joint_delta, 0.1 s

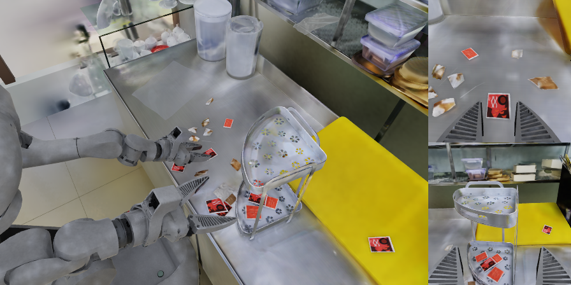R joints -129 4 7 -162 6 -16 6, 330 -258 318, 92 0 -38, -2 -100 -3, 119. L joints 74 -7 21 -106 -2 32 26, 478 71 41, 77 5 -64, 7 -100 1, 52. Camera 126 -553 983, 34 53 -78, 84 -54 0

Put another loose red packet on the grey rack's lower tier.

L499500498502498499500501
